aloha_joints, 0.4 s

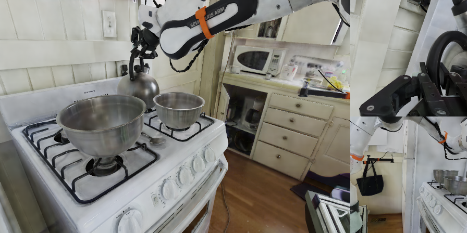R joints -25 32 7 -83 -13 171 -99, 846 -281 245, 79 -26 -56, -60 -12 -79, 20. Camera 400 379 330, 33 -84 -42, -92 -38 4
[-0.430, 0.557, 0.119, -1.452, -0.231, 2.976, -1.728, 0.23]

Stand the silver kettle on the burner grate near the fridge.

[-0.443, 0.536, 0.137, -1.437, -0.228, 2.966, -1.742, 0.00]
